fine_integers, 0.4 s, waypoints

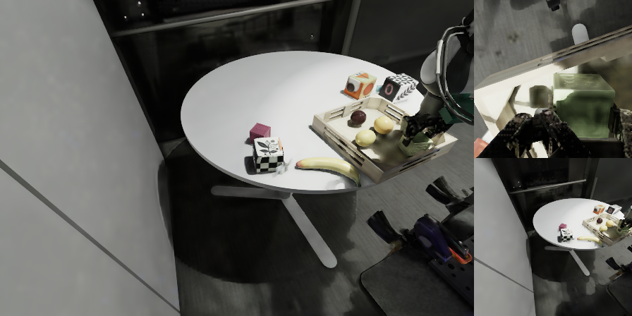R 407 -144 37, 0 0 -100, 37 93 0, 50. Camera 141 525 527, 66 -25 -71, -41 -91 -7
40705,-14443,3719,-5927,-30845,15,5046

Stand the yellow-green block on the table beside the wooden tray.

40599,-14419,5921,-5928,-30848,10,1069
